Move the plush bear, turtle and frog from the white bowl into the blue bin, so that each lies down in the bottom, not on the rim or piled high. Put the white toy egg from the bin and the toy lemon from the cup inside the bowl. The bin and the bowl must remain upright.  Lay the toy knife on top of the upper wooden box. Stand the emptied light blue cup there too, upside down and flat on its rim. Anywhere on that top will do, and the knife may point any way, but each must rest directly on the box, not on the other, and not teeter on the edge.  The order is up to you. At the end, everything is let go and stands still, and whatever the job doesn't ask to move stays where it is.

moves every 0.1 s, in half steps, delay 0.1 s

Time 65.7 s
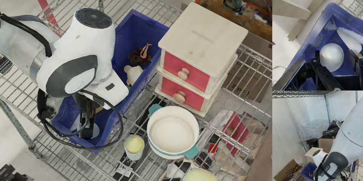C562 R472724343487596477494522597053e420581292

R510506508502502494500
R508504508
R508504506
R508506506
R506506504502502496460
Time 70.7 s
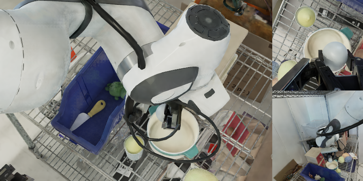C562 R521699341491600502510499599043e439578281

hold
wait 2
R498516500502502504490
R498534500504502508490
R502566502505502516490
R506594502507502522490
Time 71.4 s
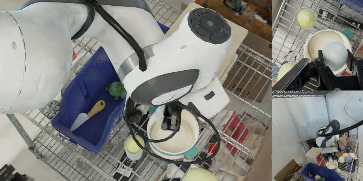C562 R520701341488599503511499599043e440580281

R508602506507502520490
R510602508507502518490
R505586512505502512490
R501568518504502506490
R499550520
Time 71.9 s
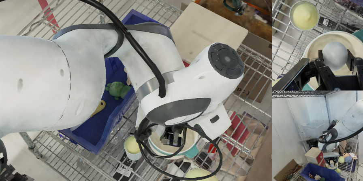C562 R521719340478597505512498599043e447592283

R497538520
R499522514
R502510508
R504504506
R504500504
